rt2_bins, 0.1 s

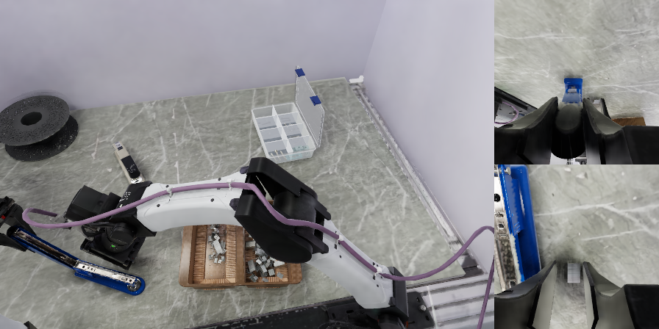R 213 193 18, 22 45 -87, 90 -44 0, 27. L 247 373 93, -8 -16 -98, 90 -43 0, 27. Camera -137 -12 711, 62 -11 -77, -18 -98 0

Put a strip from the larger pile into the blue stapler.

0 128 127 128 129 128 128 176 128 128 128 128 128 128 195
